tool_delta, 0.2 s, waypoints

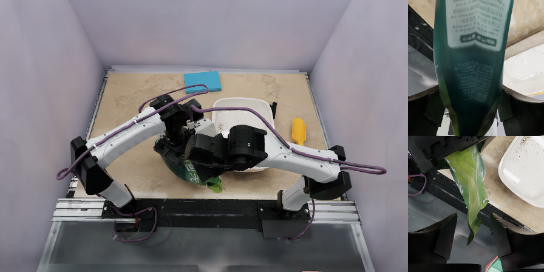R 22 644 253, -28 87 41, 85 3 53, 60. L -60 730 328, -1 100 0, 56 0 83, 74. Camera 929, 0 87 49, 100 0 0

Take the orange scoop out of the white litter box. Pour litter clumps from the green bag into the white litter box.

R497492512502494498499 L500500500500500500459
